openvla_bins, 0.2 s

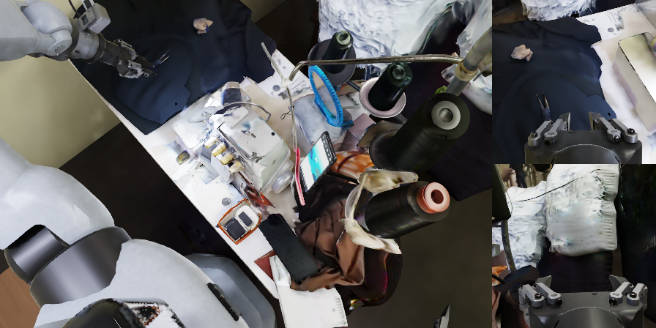R 407 283 677, 49 -68 55, 86 50 -14, 90. L -247 -245 979, 49 7 87, 42 86 -30, 30. Camera 973, 0 -33 -94

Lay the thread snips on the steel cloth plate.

128 128 128 128 128 128 255 121 121 131 129 125 121 90
